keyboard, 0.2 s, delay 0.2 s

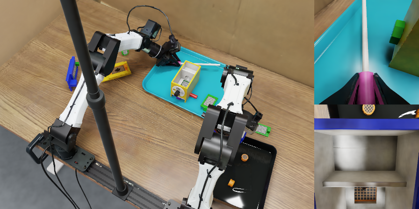R 228 937 540, 1 100 -9, -47 -7 -88, 70. L 82 1030 922, 83 54 -13, -13 -3 -99, 18. Camera 1067, -1 83 56, 100 1 0

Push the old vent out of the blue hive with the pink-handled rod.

R> x42 L> r1 x18
